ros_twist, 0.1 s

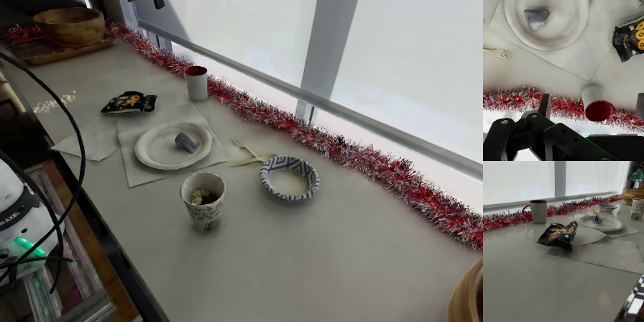R 425 89 366, 17 8 -98, -25 97 3, 88. Camera 132 -534 494, 52 53 -68, 73 -68 3

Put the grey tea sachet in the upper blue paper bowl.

twist: {linear: {x: 0.004, y: -0.023, z: -0.076}, angular: {x: -0.04, y: 0.04, z: -0.39}}
gripper: {position: 0.070}
